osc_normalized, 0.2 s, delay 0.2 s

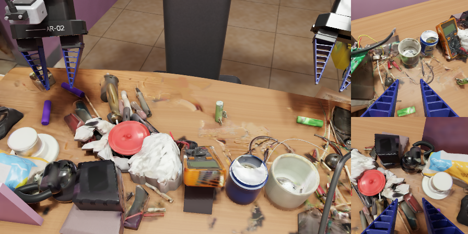R 334 -253 151, 59 13 -79, 20 -98 0, 42. L 304 229 170, 74 -29 -61, -36 -93 0, 38. Camera 674 4 501, -63 -8 -78, -11 99 -1

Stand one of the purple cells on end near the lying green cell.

[-0.022, -0.087, -0.084, -0.051, 0.217, 0.025, 0.23, 0.000, 0.000, 0.000, 0.000, 0.000, 0.000, 0.24]
